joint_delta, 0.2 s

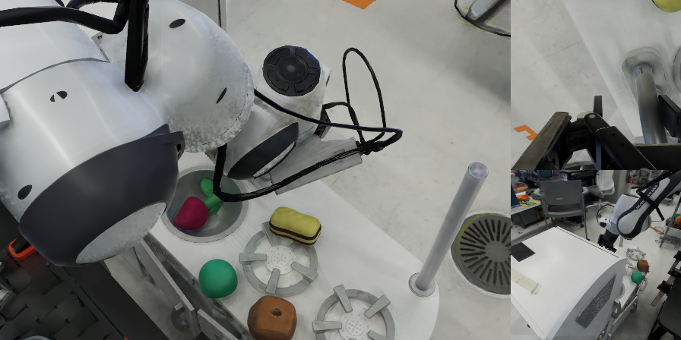R joints -10 71 16 -87 -7 170 -70, 706 100 134, 24 23 -94, -92 35 -15, 55. Camera 257 -328 1017, 36 41 -84, 75 -66 0

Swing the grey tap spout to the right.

R507523495532495496495501
